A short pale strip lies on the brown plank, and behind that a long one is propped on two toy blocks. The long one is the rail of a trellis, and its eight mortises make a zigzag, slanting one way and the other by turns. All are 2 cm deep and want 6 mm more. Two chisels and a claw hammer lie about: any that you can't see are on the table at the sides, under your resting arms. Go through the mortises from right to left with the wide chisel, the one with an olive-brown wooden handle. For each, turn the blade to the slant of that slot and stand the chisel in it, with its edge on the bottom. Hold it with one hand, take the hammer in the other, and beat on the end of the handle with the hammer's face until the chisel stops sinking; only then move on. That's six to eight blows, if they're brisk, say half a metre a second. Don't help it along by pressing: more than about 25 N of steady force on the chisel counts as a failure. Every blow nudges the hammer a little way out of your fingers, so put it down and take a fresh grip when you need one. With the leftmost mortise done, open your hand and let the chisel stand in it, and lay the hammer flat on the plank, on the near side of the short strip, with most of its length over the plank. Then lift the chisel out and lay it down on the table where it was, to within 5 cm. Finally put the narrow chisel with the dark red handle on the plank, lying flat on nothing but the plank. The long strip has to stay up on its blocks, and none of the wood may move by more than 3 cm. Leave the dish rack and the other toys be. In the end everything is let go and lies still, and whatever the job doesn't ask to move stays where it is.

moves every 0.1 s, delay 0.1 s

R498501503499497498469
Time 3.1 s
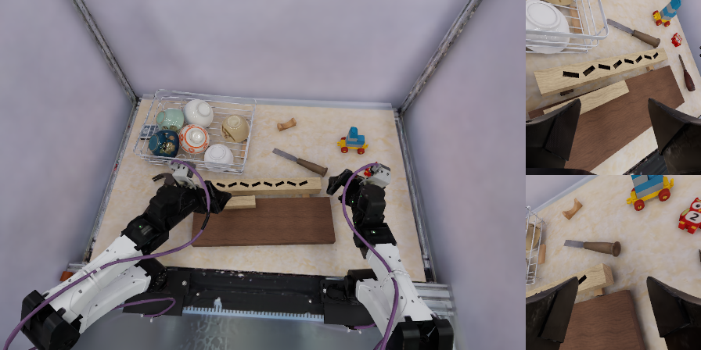C563 R561706354501539592590539482088 L462699341553538576581452468087

R496501506498494497469
R491503514496485492477
R486500521495477488500
R482499528494470484500
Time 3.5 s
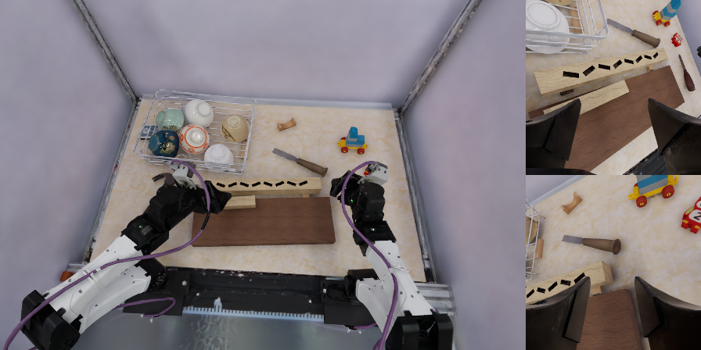C563 R560708356496543590593534488057 L462699341553538576581452468087

R478499530493465482500
R475501528493461482500
R476500527493460482500
R477504525492460481500
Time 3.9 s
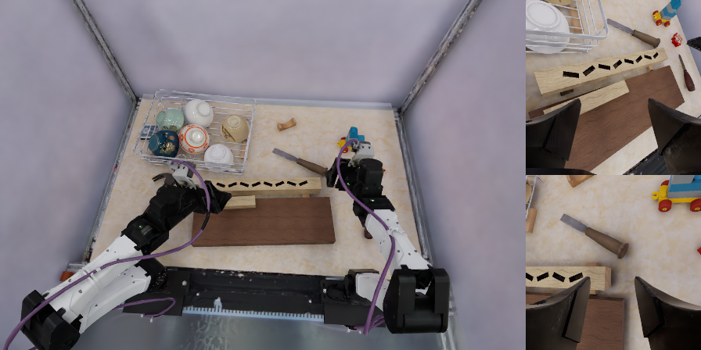C563 R554710367477555580597519515057 L462699341553538576581452468087

R477508522491460481500
R477513520490459481500
R477518518490459481500
R475524516489459482500
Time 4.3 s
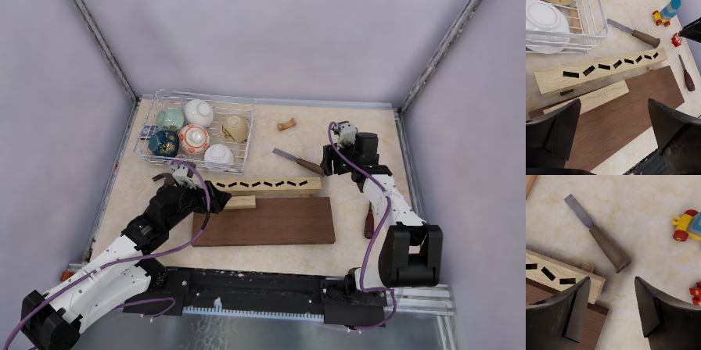C563 R551712378463568564589505545057 L462699341553538576581452468087

R474527514488459482500
R476528512487460483500
R479526510487461483500
R484521503489468487500
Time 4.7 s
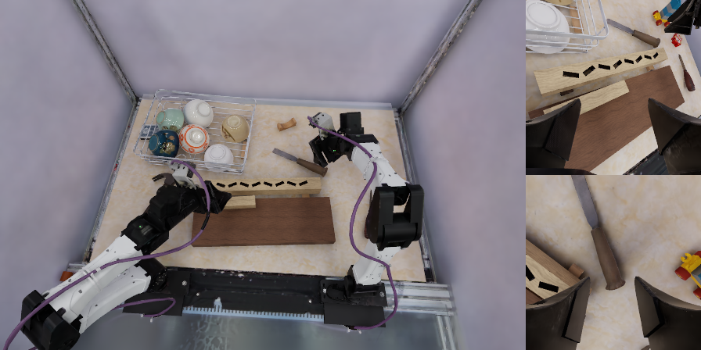C563 R545720388458581542568497573057 L462699341553538576581452468087

R488516495490475491500
R493509488492484495500
R496503487495490497500
R496501489496493499500
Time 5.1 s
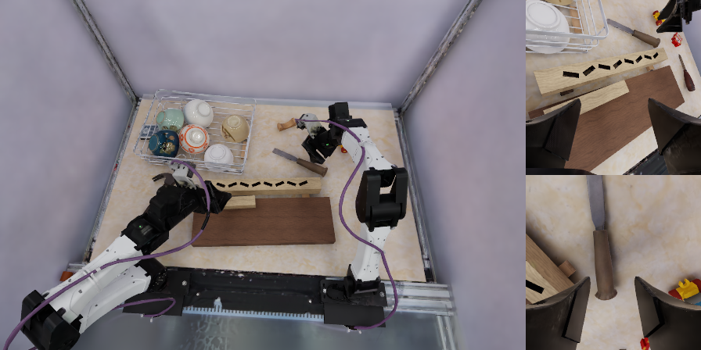C563 R543724389458586529553498584057 L462699341553538576581452468087

R496500491497495500500
R495500493498496501500
R495499495498497501500
R495499496
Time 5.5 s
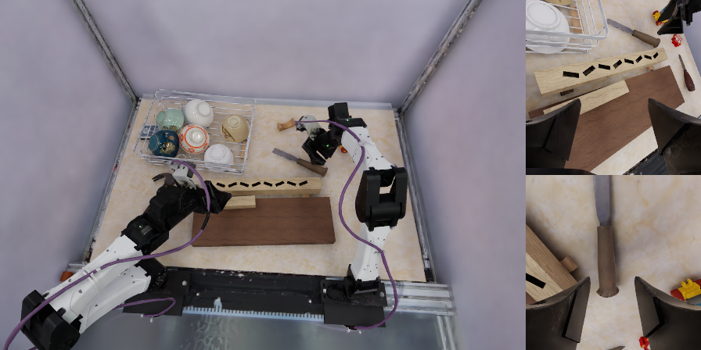C563 R543724388458587526551499586057 L462699341553538576581452468087

R495499497
R497500499
R498501499
hold
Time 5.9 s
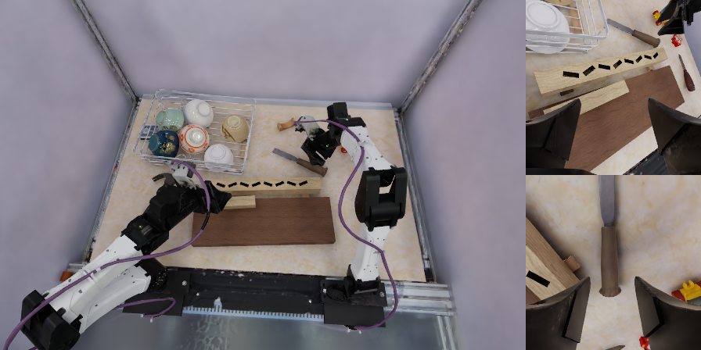C563 R542723387458587525550500587057 L462699341553538576581452468087

hold
hold
hold
hold
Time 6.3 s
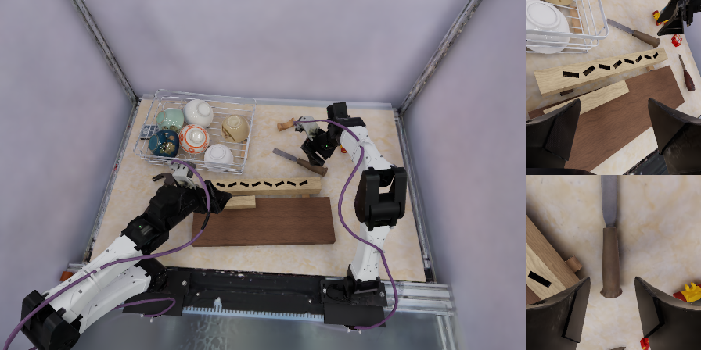C563 R541724387457587524549501587057 L462699341553538576581452468087

hold
R496506502
R491513504
R482526507
R474537510
R474541512
R479541511
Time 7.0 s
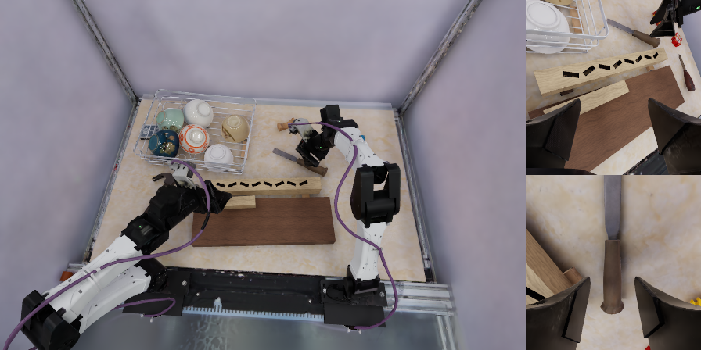C563 R535732389455587522547502588057 L462699341553538576581452468087

R487532510502503499500
R493524510503503499500
R497515508503503499500
R499511506502503498500
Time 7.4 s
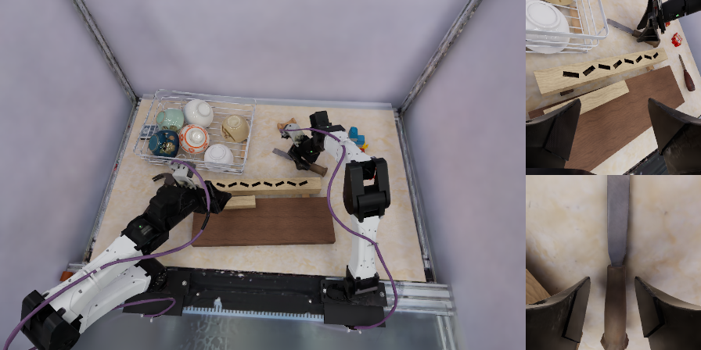C563 R531739391455586522547502588057 L462699341553538576581452468087

R501509503501503498500
R501507502501503498500
R502506502501503498500
R502505502501503498500
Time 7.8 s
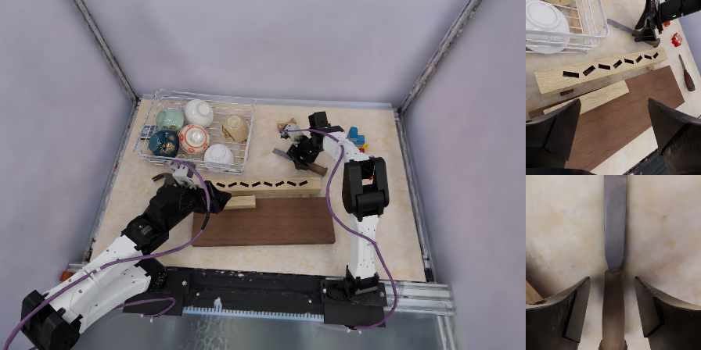C563 R530740392454586523547502588057 L462699341553538576581452468087

R502506501501502498500
R503506500501502498500
R503505499
R502502500
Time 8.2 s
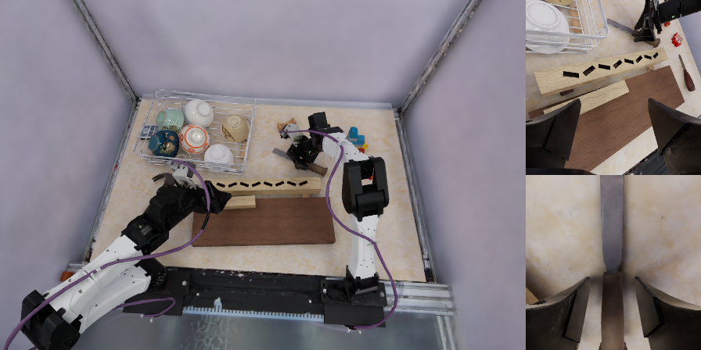C563 R530742392456586524549501587057 L462699341553538576581452468087

hold
hold
hold
hold
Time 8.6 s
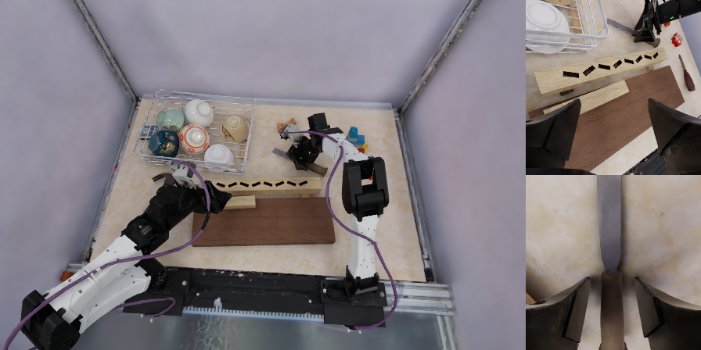C563 R531742392457587525549500587057 L462699341553538576581452468087

R500499499500500500460
R500499499500500500460
R500499499500500500460
R500499499500500500476
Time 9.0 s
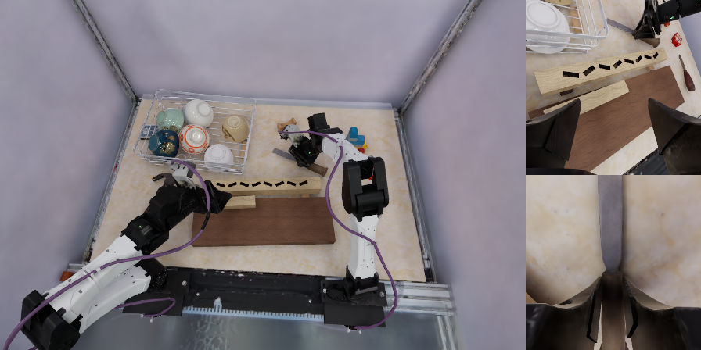C563 R531742392457587525549500587025 L462699341553538576581452468087

R500499499500500500476
R500499499500500500476
hold
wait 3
R500495500 L501498501503501502465
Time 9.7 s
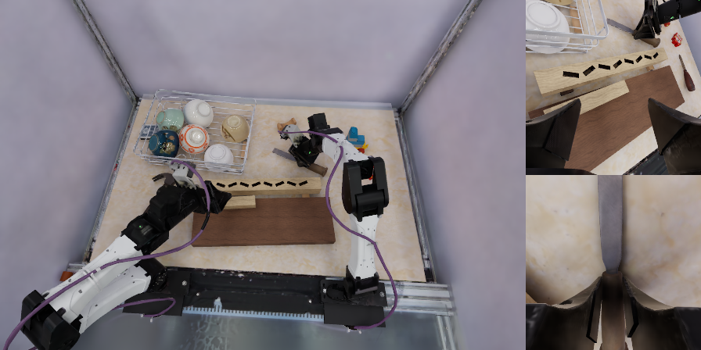C563 R531742392457587525549500587025 L462699341553538576581452468087

R500491499 L503497502506503503465
R500480499 L507492506514507507474
R500468499 L511487510522511511500
R499453498498501501490 L515481513529514514500
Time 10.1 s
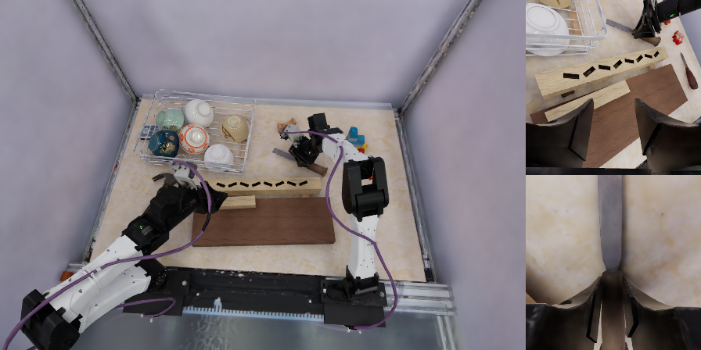C563 R531742392457587524549500587025 L463699341554536576582456463053

R497439499498503502490 L517476515534516516500
R492430501498507505490 L517472516538517516500
R488427501498510508490 L518469516540519516500
R484431496495514510490 L520468515540520516500
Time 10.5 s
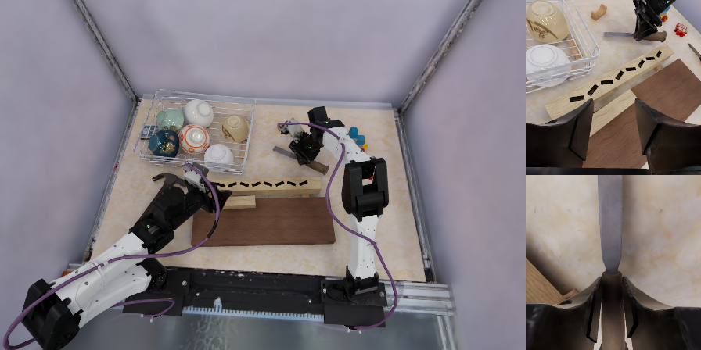C563 R530732391458588520554506584025 L467697346561524576579484441053

R481435492492517513490 L521466514540520516500
R478439490490520515490 L521464513541520516500
R476440489489521517490 L519464513542520516500
R474438489488521518490 L518465513542520516500
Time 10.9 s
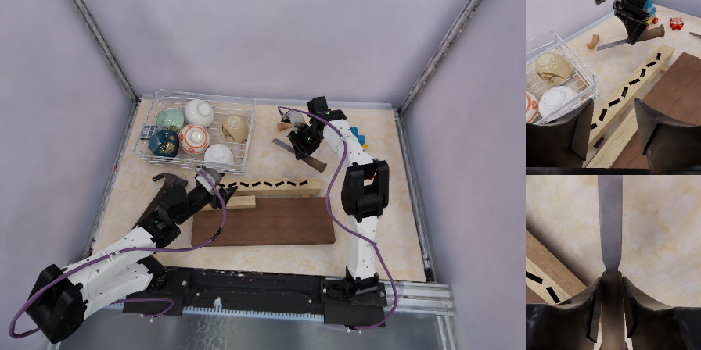C563 R526723389456588519567518572025 L473693349572511569567517427053

R473436489489522519490 L518464512542521516500
R472435489489522520490 L520462510542521516500
R472437488489522520490 L521458510543522516500
R472436487488521520490 L522454510544522515500
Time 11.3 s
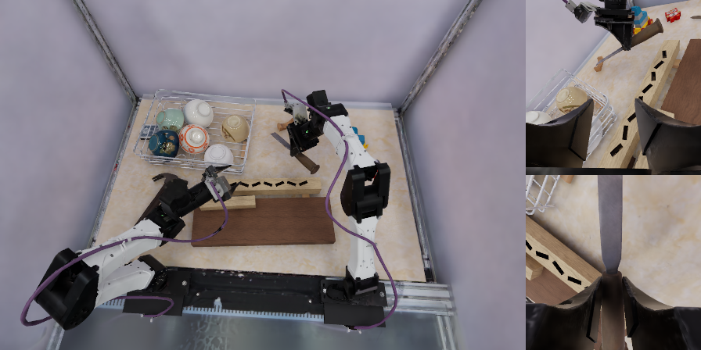C563 R521715386451585518579534552025 L477690353582505557547549427053

R472433489490521520490 L521454510544522515500
R472431489490522520490 L520458508543522515500
R472430488490522521490 L520461507542522515500
R472430488490522521490 L522465507541521515500
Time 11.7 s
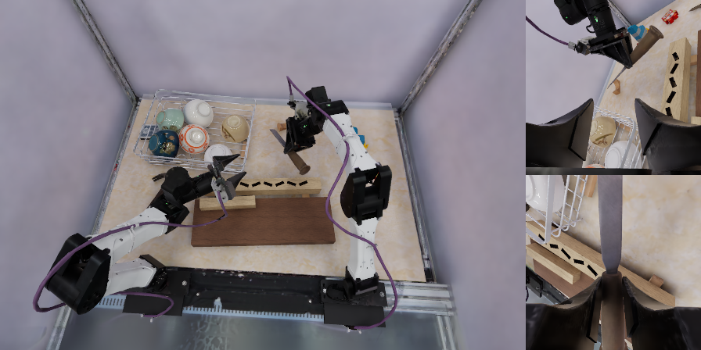C563 R515706384447582519583548527025 L482682357591500540525578442053

R472430489491521521490 L523469507539521515500
R475434490493519520490 L532481508532517513500
R477437491494517519490 L538494509525514511500
R481445494497512516490 L537505507515509507500
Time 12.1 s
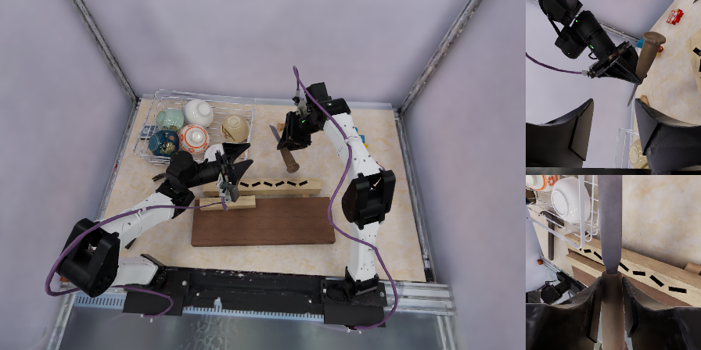C563 R509697381443579522581558503025 L490676362597500526508594468053

R484453496499508514490 L534508503509506504500
R487461499502504512490 L521500501506503501500
R490465500504501510490 L510489502506501499500
R491465500506500510490 L504483504506500498500
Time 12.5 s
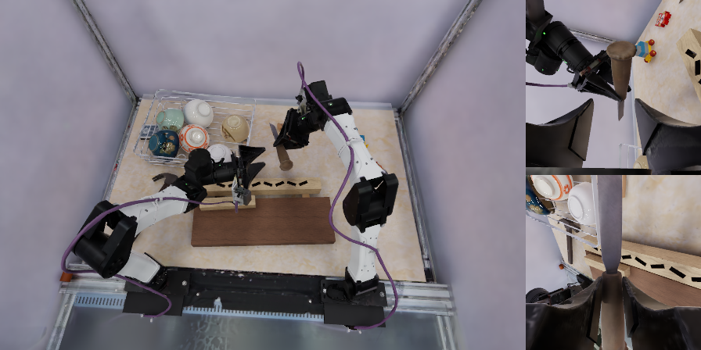C563 R507693380441578523578561492025 L498683361598505520501596471053

R492466500507498509490 L502483504506500498500
R492466500507498509490 L502484503505500498500
R492466500508497509490 L502485503504500498500
R493467501508498508490 L502487503503500498500
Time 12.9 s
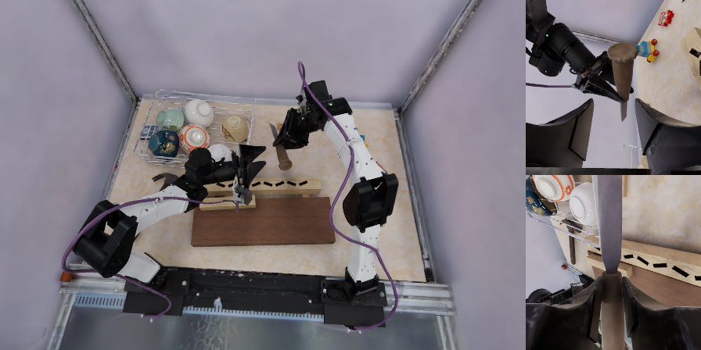C563 R506692380440577523577563492025 L498681362598504520502596473053

R494472502507498507490 L501491501
R496481503505499505490 L501497500
R498493503502499502490
R500503502
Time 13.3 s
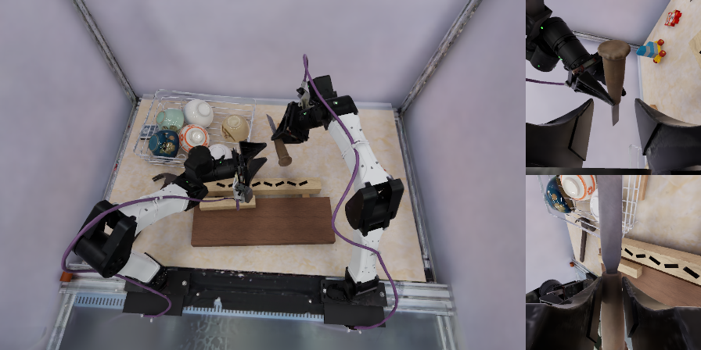C563 R505683380434570527573569499025 L498678362598502520503597475053

R501508502
R502509501
R502511501497501498490
R502511500497501498490
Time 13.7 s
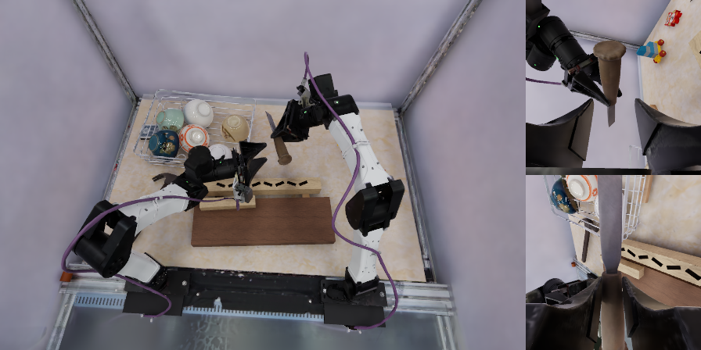C563 R505682380434570528572569499025 L499678362598502520503597475053

R502511500497500498490
R502511500497500498490
R502511500497500498490
R501509501
R502506500
R502503500
hold
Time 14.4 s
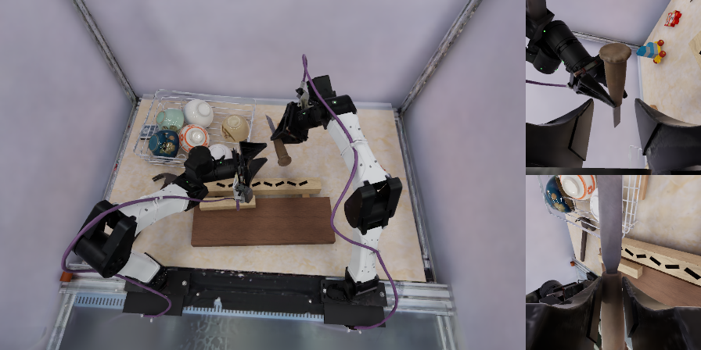C563 R505685380435571525573568497025 L499678362598502520503597475053

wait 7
L504501501
L509501501
L519501503500500499500
L528501506500500498500
L534499509500499497500
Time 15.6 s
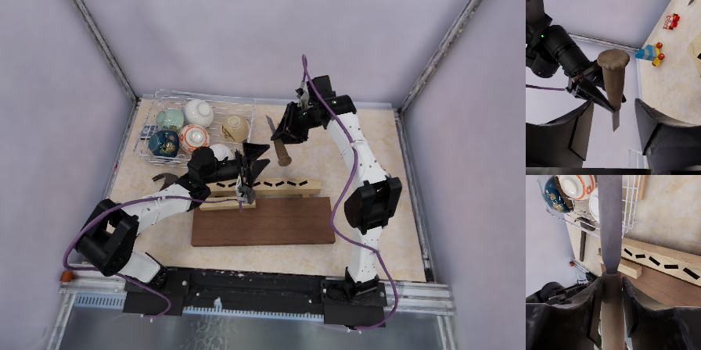C563 R505685380435571526573568497025 L503679361598502518503597475053

L535498510500498496500
L527495510500497496500
L519494509500497497500
R500498500 L509493508500497498500
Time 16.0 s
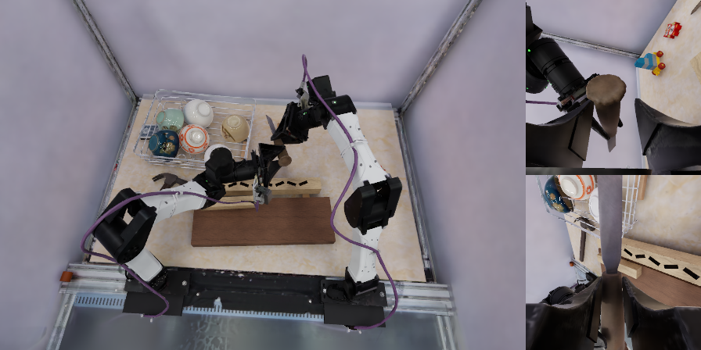C563 R505685380435572526573568497025 L514681362598501518504596474053

L503493506501498498500
L501496504
L501498503
L501499503
